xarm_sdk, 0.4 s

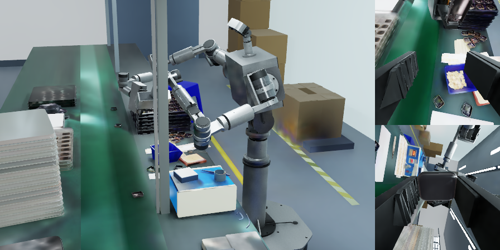R 580 -29 266, -34 94 -2, -19 -4 98, 44. L 595 90 269, 9 -74 -67, -99 -12 -1, 63. Base. Head 0 55. Camera 823 2118 931, -19 -92 -34, -98 20 0
right.set_servo_cartesian([579.5, -28.8, 266.3, 91.3, 11.0, -159.8])
right.set_gripper_position(518)
left.set_servo_cartesian([594.8, 90.5, 268.6, -179.3, -48.2, -83.6])
left.set_gripper_position(742)
base.move(0.0, 0.0, 0.0)
head.move(0.0, 55.0)

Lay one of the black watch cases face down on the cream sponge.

right.set_servo_cartesian([535.3, -3.7, 228.0, 118.3, 20.5, -137.7])
right.set_gripper_position(395)
left.set_servo_cartesian([555.5, 169.0, 197.2, -180.0, -18.7, -84.3])
left.set_gripper_position(727)
base.move(0.1, 0.0, 0.0)
head.move(0.0, 54.9)
